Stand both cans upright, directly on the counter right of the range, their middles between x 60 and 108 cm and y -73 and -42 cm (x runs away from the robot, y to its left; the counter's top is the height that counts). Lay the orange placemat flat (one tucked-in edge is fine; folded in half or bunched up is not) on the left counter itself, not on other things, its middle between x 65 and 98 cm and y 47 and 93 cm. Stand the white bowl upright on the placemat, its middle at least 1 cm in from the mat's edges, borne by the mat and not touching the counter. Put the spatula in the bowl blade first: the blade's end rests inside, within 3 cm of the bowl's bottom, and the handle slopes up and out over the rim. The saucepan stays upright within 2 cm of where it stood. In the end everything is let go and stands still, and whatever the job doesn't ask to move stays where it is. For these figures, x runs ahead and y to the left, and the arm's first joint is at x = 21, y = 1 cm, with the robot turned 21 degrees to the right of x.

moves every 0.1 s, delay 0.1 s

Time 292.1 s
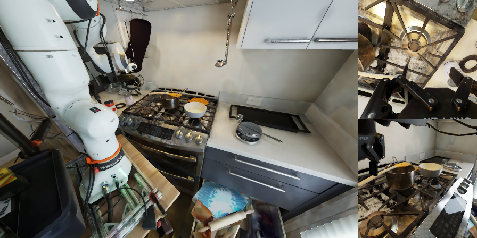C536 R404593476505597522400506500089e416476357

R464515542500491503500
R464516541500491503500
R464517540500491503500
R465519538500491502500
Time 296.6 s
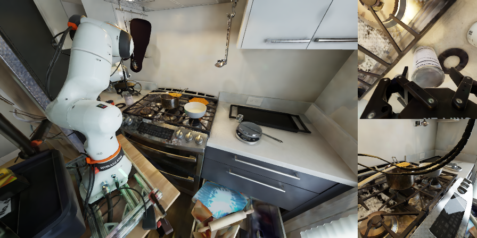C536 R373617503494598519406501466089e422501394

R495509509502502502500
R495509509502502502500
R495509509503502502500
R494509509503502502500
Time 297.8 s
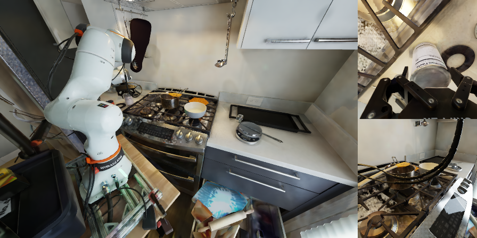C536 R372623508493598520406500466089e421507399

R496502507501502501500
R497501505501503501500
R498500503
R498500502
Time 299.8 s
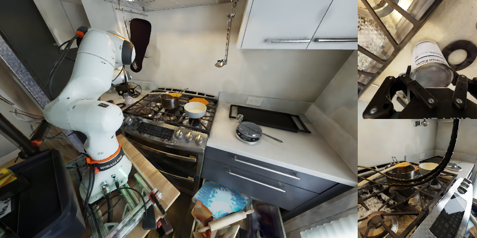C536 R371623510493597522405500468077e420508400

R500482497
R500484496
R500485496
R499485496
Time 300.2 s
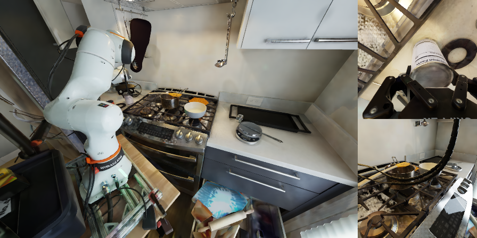C536 R371621511493597522405500468077e420508399

R500486495
R501490494
R501495493
R501500494
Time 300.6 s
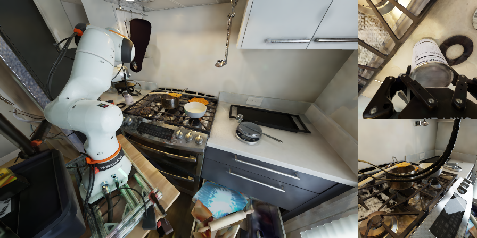C536 R370618511492597522405499469077e421506398

R501502496
R501503499
hold
hold
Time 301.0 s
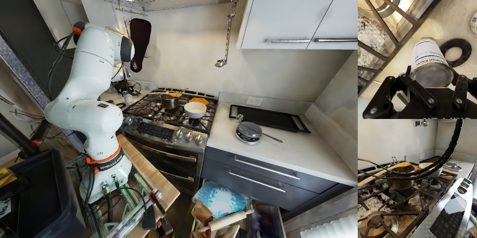C536 R371618509492597521405499468077e421505397

R499500502
R499500502
R499500502
R499500502
R499500502
R499500502
R499500502
R499500502
R499500502
R499500502
R499500502
R499500502
R506484487500504500490
R514468472500507500490
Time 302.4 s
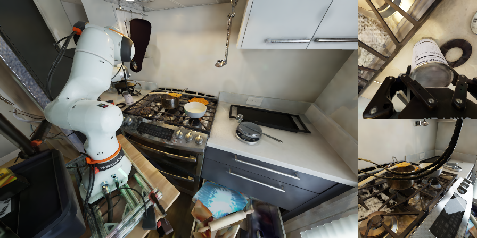C536 R371618509492597521405499468077e421504397

R525455457500510499490
R536448445500513498490
R542454443500514498490
R543463444500513497490
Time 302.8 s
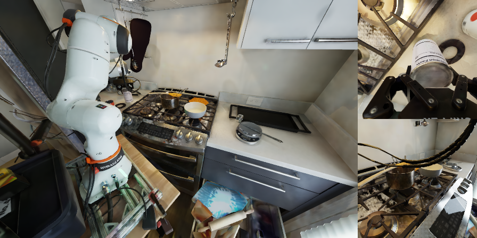C536 R375606503492597522403497474077e422496389

R542471448500513497490
R530482460500510498490
R530485465501509498490
R532485467501509499490
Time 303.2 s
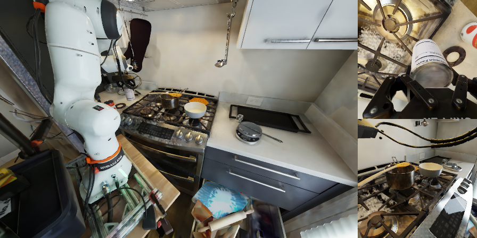C536 R386597492495598521401499484077e422485375

R537484467501509499490
R531486474501507499490
R534486474502506498490
R536486473502507498490
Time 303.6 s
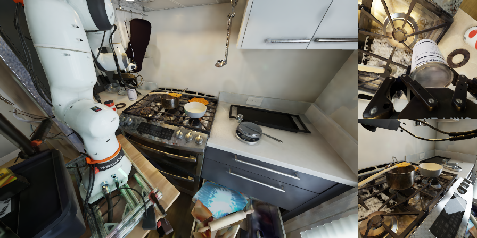C536 R395594485496598521400498493077e420480366

R540487472502507498490
R545487471502508498490
R548487472502508498490
R548488473502508497490
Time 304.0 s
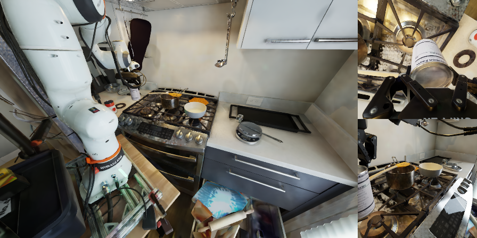C536 R405591479497598521400497500077e418477358

R549489474502508497490
R549490474502508497490
R548491475501507498490
R548492476501507498490
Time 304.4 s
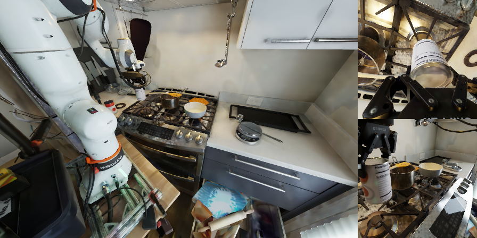C536 R418588473500598521400498508077e415475351

R549492476501508498490
R547492476501508498490
R547492475501508498490
R547491475501507498490
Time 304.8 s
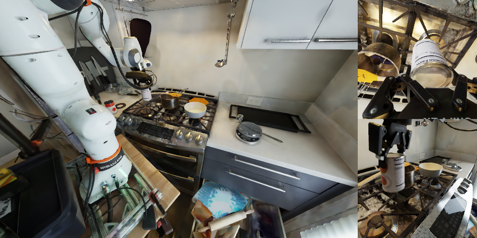C536 R432587468502598522401498515077e414474347

R545491475500507498490
R546491475500507498490
R546492474500508499490
R544492474499507499490
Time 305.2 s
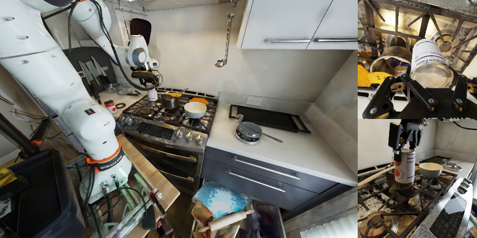C536 R446585463504597523403499523077e414473344

R544492473499507499490
R544492473499507499490
R543492474499507500490
R543492474499508500490
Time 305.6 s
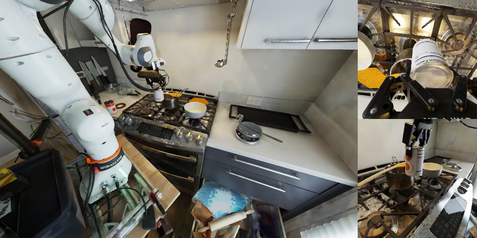C536 R459583458506597523405499530077e414473342

R544493474499508500490
R542493475499507500490
R543492475498507500490
R543492475498507500490
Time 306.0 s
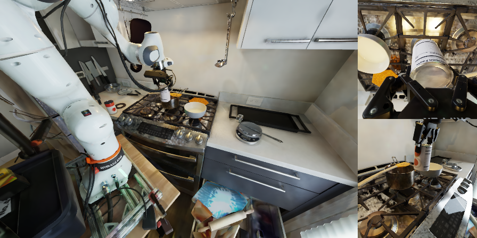C536 R472582452508597522407499537077e415473341

R543491477498507500490
R544490478499507500490
R545490478499507500490
R545491479498507500490
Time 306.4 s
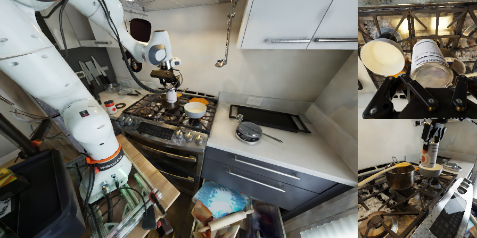C536 R485580446510597522410499544077e416473340

R546492480498507500490
R547493481498507500490
R548495482498507500490
R549498481497507500490
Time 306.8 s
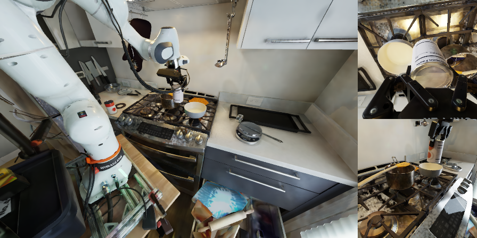C536 R497577440511597522414498551077e418473340

R551500481497507500490
R550501482497506500490
R551503483497506500490
R552504483496507500490
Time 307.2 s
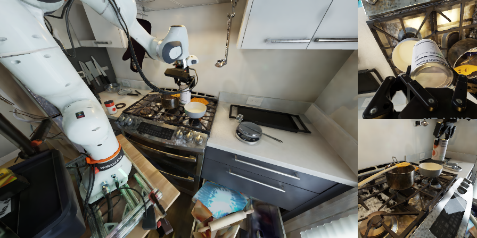C536 R510577435513597522418498558077e422473342

R551505483496507500490
R552508484496507501490
R552511484497508501490
R551512484497508501490
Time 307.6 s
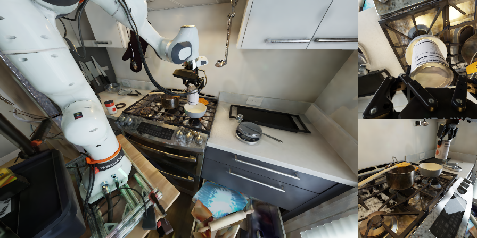C536 R523578430514597520423498564077e428474345

R552516485497508500490
R552518486497508500490
R551518487497508500490
R552521489497508499490
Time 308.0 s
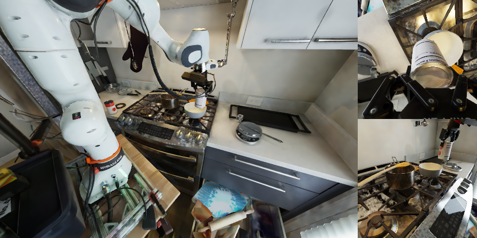C536 R536581426515597519428497569077e436476348

R552524489497509499490
R551526491497509499490
R551529492498510499490
R551531492498510499490
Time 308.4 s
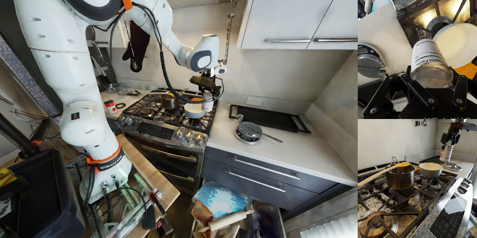C536 R548587423515597517432498574077e445480352

R549531493498510499490
R549532493498510498490
R550533493498510498490
R548533493498510498490
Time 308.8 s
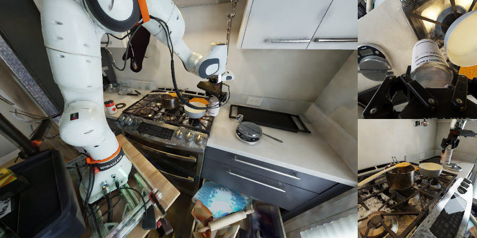C536 R559595421516597516438497578077e454485356

R549534492498510499490
R549535492498510499490
R548534492498510499490
R543538494498509498490
